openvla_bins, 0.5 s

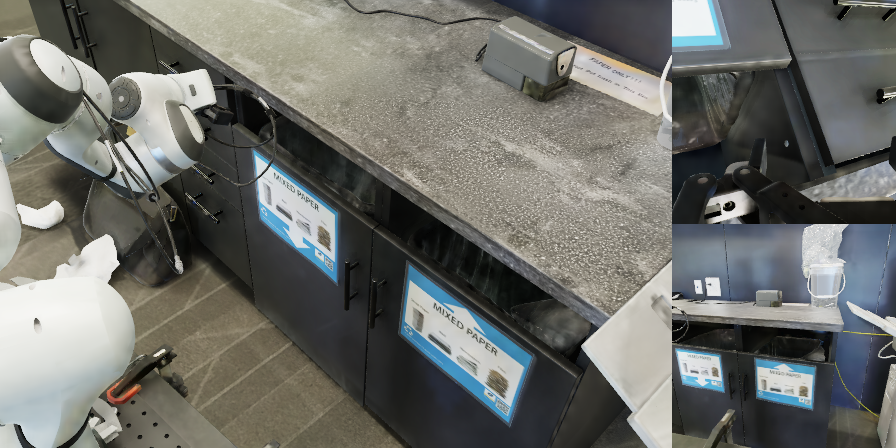R -263 -253 1416, 22 -15 96, -86 -50 12, 88. Camera 752, 0 -71 -70

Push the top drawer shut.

129 129 128 128 128 128 254
